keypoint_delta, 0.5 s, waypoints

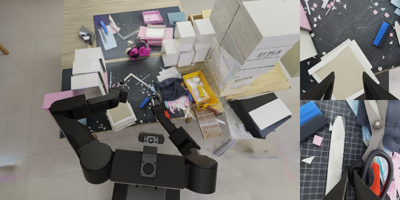R 86 1243 569, 7 88 48, 93 -23 28, 9. L -170 1070 557, 5 95 30, 98 0 -18, 46. Camera 1266, 1 89 46, 100 -2 0

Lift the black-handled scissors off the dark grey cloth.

R513458497485505480472514477 L500500500496500501505500499
